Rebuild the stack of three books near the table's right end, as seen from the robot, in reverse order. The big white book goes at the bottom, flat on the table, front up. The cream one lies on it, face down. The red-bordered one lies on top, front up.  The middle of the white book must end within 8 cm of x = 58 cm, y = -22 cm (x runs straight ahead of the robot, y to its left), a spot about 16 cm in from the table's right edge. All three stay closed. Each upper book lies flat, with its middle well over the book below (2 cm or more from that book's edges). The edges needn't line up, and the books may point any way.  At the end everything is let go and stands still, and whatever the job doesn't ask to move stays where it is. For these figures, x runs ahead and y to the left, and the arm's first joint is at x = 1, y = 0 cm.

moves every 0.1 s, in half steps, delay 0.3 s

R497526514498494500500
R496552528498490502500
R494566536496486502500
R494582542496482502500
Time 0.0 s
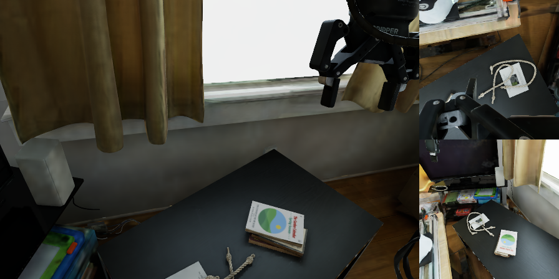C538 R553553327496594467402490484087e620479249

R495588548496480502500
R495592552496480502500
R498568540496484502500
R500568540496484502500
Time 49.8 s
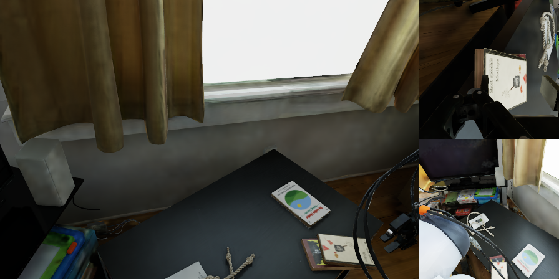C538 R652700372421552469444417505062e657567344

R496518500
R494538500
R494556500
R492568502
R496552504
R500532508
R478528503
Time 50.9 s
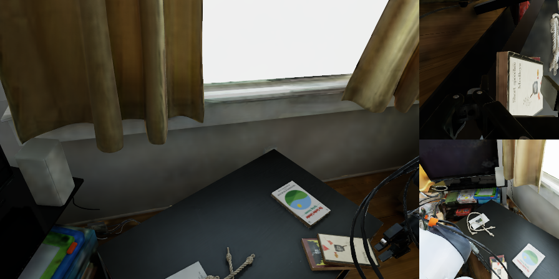C538 R650710370421552468444417504062e655578342

R462524500502506498500e502490502
R470518502504506498500
R476496505504506504500
R478474505503506510500
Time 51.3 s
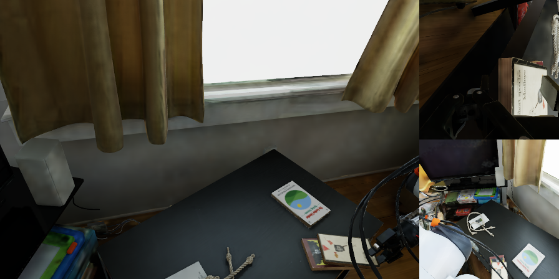C538 R644714368420551467445416504062e654580342

R482456505503506514500
R482440503503504518500
R484428505503504520500
R482418505503504522500
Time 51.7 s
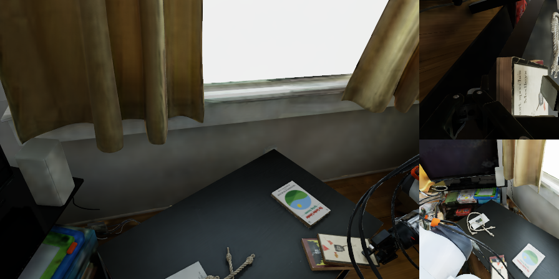C538 R641714368418548468448415504062e654580342

R480422505503504522500
R478430503503502522500
R482448501503502516460
R484464501503502512460
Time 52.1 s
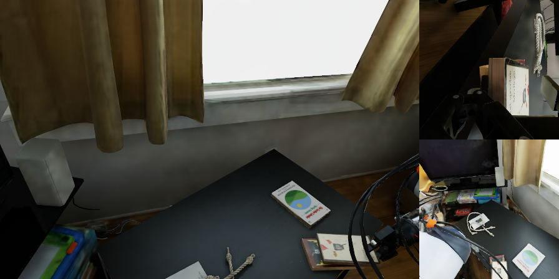C538 R640708368415542469455411504062e656578341

R488474501500502506460
R490478501500502504460
R492482502500502504460
R492482502500502504468
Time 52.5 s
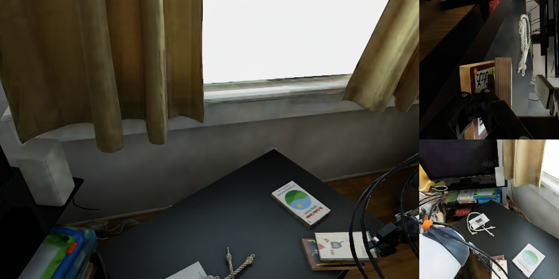C538 R638702368412536470461408503041e657577341

R492482502500502502478
R498490500500502500482
R498494500500502498482
R500500502500502498482
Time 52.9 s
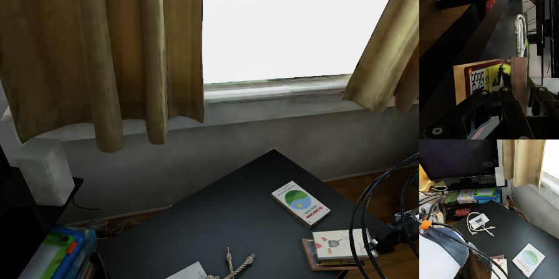C538 R637701369411534470463407503018e658577340

hold
R500504502
R500504502
hold
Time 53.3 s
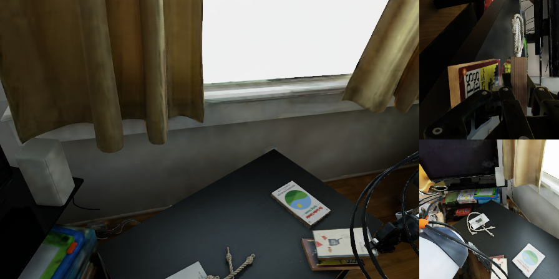C538 R637700368411534471463407503018e658575340

hold
hold
hold
hold
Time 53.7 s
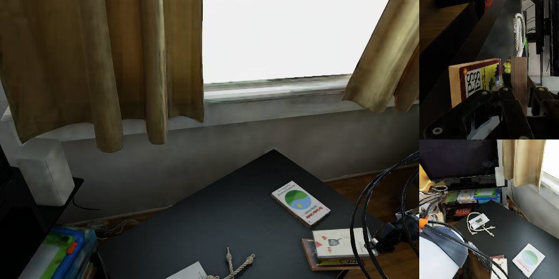C538 R637700368411535471463407503018e658573341

R490476495504486492490
R477450489505472484490
R467422484511460475490
R457398480512452471490
R452382473516448469490
R456376462518448469490
R461372454522452469490
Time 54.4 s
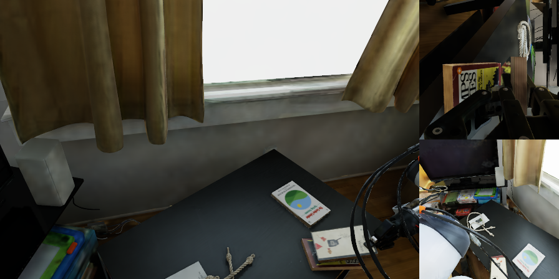C538 R635696369417542463456410497018e655564345

R469372450524456471490
R475372451528458470490
R477372455532460470490
R478372461534462470490
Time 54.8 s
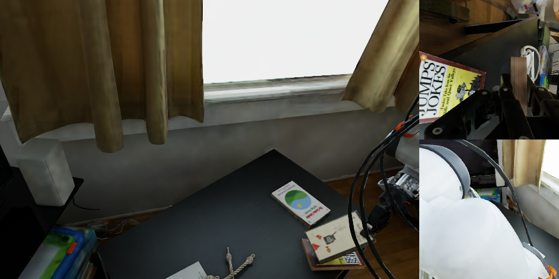C538 R626679368438559448445420475018e642535351

R478372465538464470490
R478376471540466470490
R479378477542470470490
R481386485544472472490
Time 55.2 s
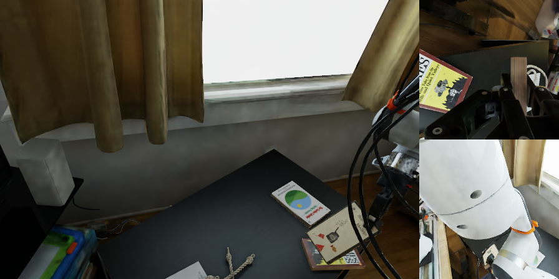C538 R621663364457574449441434453018e629510344

R482390493546476469490
R482400501546482469490
R482408507548486469490
R481420515548490469490
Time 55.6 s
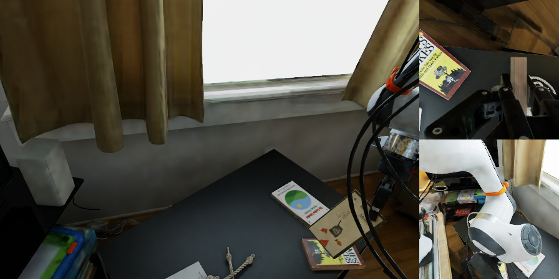C538 R617651362474587458442451435018e618492331

R479430523548492469490
R480444531548496469490
R478456539550498469490
R479472547548502469490
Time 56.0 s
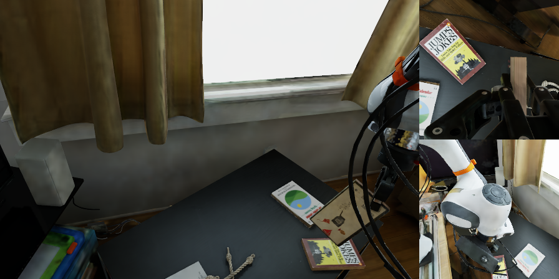C538 R614639362494598480443480420018e611479313

R481486553548504469490
R482502565550508469490
R484516579554510465490e478526569
R485536595558514459490e455542599
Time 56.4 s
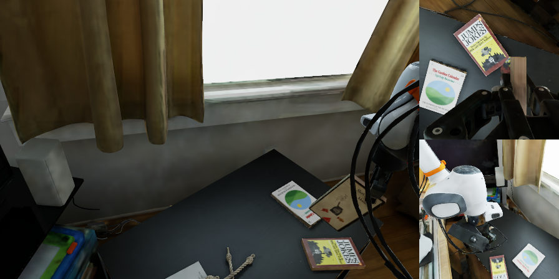C538 R611636365510599501446506416018e609476305

R488558613564516454490e431558624
R495580628565518448490e412576649
R507574628559516453490e415572637
R508586646563516450490e400590648
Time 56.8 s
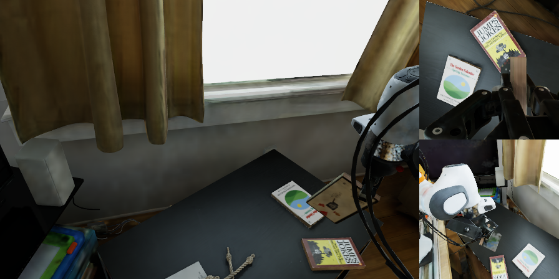C538 R607636366518598512445520419018e608476306

R504572640556512461490e413580627
R495564632550508469490e420578611
R485572625543508474490
R488578615535510472490
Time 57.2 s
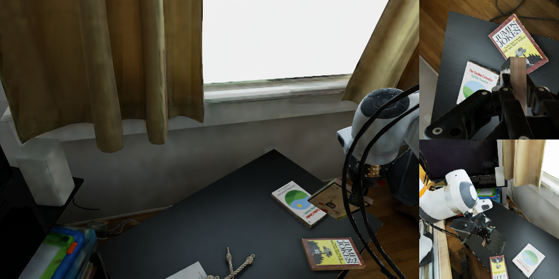C538 R608644371537589526447544427018e601482317

R494578608533512472490
R494584605530512470490
R494590601528512470490
R493594597526514470490
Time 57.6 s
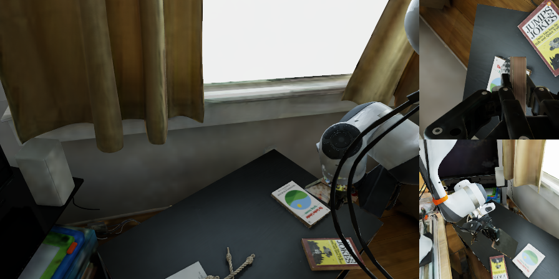C538 R606653382549578539451561438018e591492330

R494576580521512477490
R496578578521512477490
R498578580521514475490
R501582584523516473490
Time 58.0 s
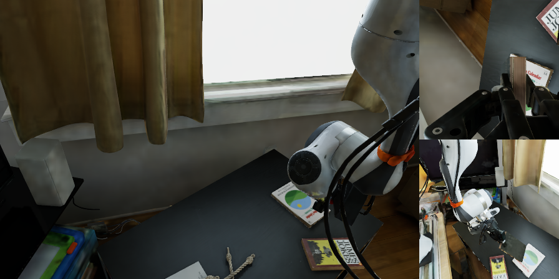C538 R605664391559568544456573447018e582506340

R498570574519514477490
R498576570519512475490
R500580570519512475490
R500586574519514473490
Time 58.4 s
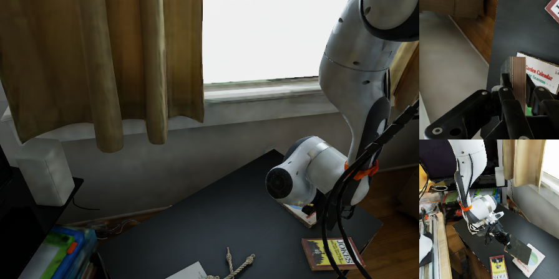C538 R604674398567559545461580455018e576520346

R500574564517512475490
R499572560513510475490
R501564556511510477490
R501556554511510477490
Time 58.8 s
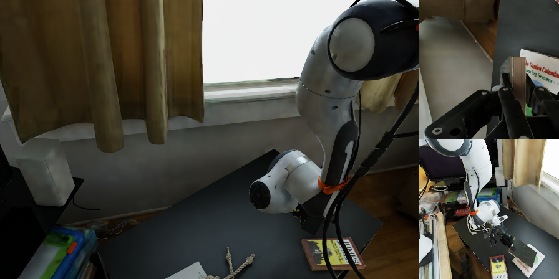C538 R603683404573551545464585461018e572533349

R501548550509508479490
R502542542507508482490
R502534536505506484490
R504528530505506484490
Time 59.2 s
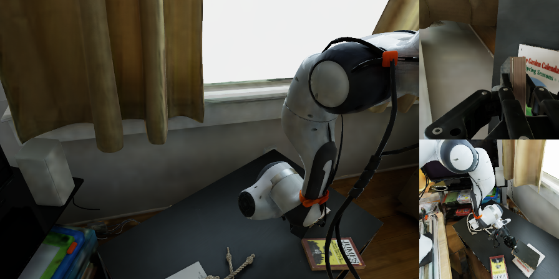C538 R603692409578544545469589467018e569547351

R503522526505506484490
R503516522505506486490
R503514518503504488490
R503516514503504488490
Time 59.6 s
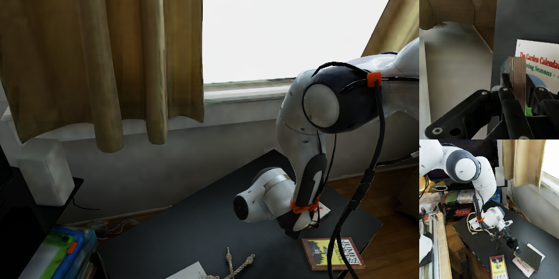C538 R603697413580541544471591469018e569556351

R505514512501504488490
R507510510501504488490
R505506510501504490490
R504504508499504490490
